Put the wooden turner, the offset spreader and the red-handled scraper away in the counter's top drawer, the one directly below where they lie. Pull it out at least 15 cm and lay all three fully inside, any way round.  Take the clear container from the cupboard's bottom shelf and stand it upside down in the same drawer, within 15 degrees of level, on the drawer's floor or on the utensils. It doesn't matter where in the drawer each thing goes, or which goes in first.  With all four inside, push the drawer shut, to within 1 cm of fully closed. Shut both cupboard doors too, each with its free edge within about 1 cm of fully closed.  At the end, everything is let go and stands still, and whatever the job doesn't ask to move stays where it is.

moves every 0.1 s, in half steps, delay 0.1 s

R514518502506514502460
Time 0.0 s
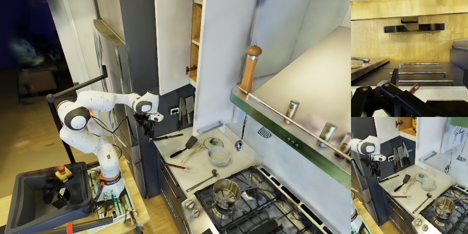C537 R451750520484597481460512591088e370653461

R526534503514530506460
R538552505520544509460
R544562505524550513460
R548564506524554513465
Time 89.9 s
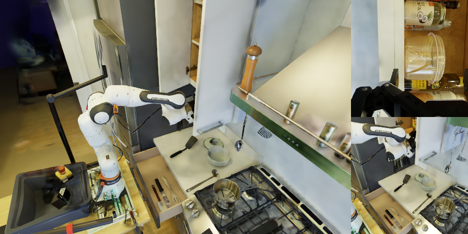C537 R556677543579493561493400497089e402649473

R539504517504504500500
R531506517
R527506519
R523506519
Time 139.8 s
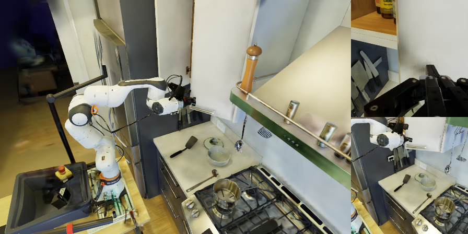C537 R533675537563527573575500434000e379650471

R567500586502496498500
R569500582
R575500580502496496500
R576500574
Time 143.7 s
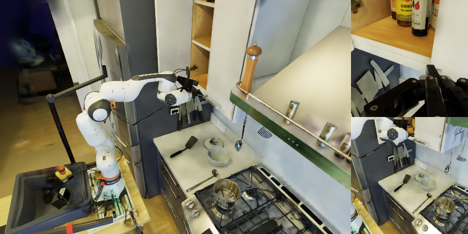C537 R541675561554528579582500443000e396649476

R379504470504486498500
R401502475504488498500
R395500479504488496500
R391500483504488496500
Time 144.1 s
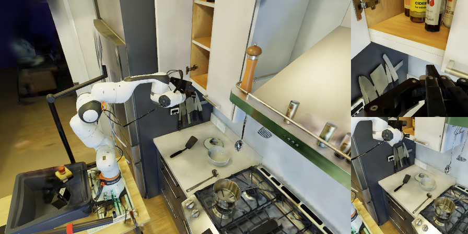C537 R529675559551529581585500447000e386649473

R378502488504486498500
R400502487506488498500
R396502491506488498500
R392502495506488500500
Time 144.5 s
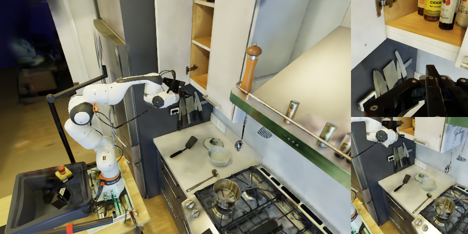C537 R518675559547528583587499451000e376651470

R382502500506486500500
R402500497506490500500
R398500499506490500500
R394502503506488502500
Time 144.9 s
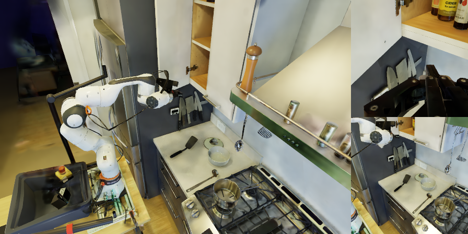C537 R506675560543528586589498455000e368653467

R384506510504486502500
R404506505504490502500
R402506505504490500500
R396506507504488500500
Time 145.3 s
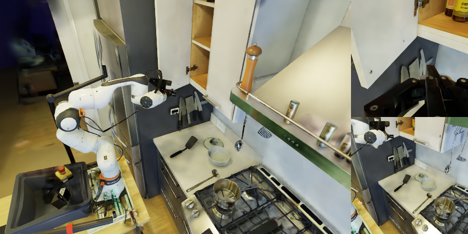C537 R495674563539527588591499459000e360657463

R386508510504488502500
R408506505504490502500
R406506509504490500500
R404506513502490500500
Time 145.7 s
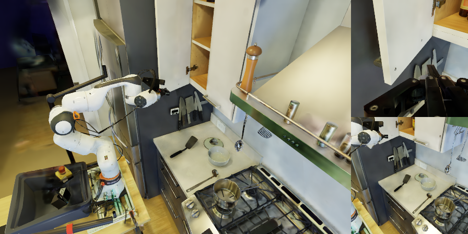C537 R483674566536527589593499463000e354660460

R395508523502488502500
R415508515504490502500
R421508525504492502500
R427508538504494502500
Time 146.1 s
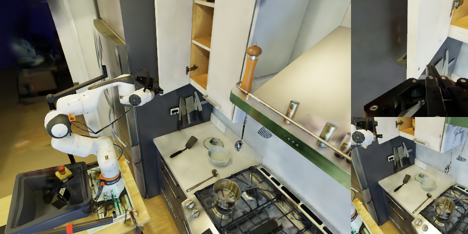C537 R472674571531528591595499468000e349664457

R424506554504496502500
R443504540
R454500549506500500500
R464496559508500500500
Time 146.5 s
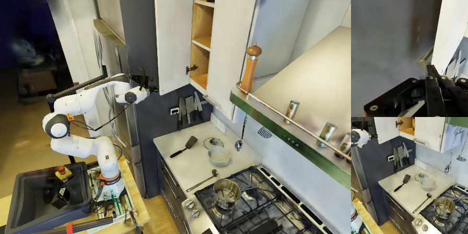C537 R463676578529529591595499470000e346666457

R466494575508500500500
R476494561506500502500
R498494560506500502500
R518494555506500502500
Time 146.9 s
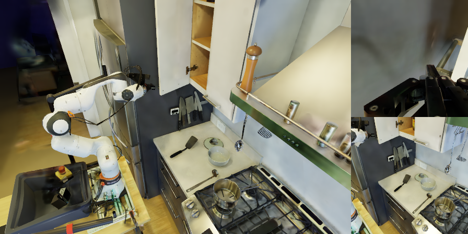C537 R457676587529529591595498470000e347665459

R528492553508500502500
R529494543506500500500
R533494535
R533494527
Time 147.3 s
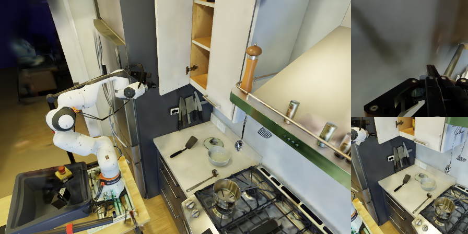C537 R459676594528529592596500471000e352661463

R533492521506502496500
R529492519506502496500
R527492517506502496500
R524492515
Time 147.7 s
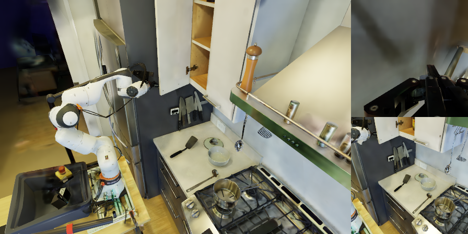C537 R462676597528528592595501470000e355659466

R524492513
R524492513
R518494509
R514494504
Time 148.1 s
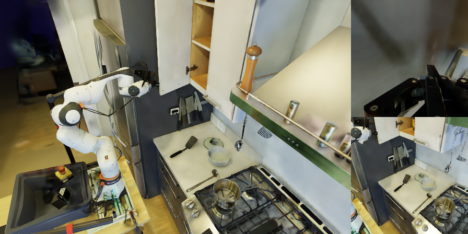C537 R464676599528528592595501470000e358658468

R510494502
R508494500
R508494498
R508494498
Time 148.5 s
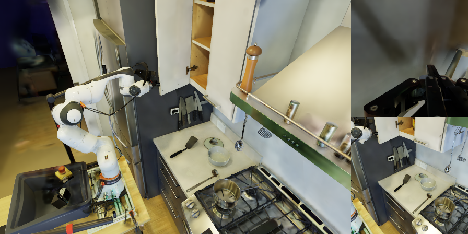C537 R465676600528528592595501470000e359657468

R506494498
R504496498
hold
hold
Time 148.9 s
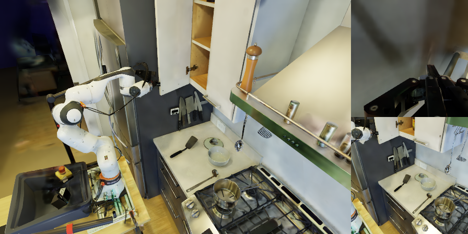C537 R466676600529526592595500470000e359657469

hold
R517500485
R535500471500502500500
R559500458500504502500
R574502448500504502500
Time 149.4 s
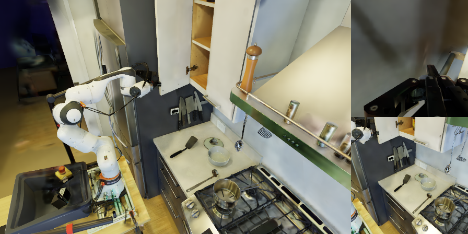C537 R469675598531525592595499468000e359657469

R567506454
R574510452496502502500
R582510451496502502500
R582512453494502502500
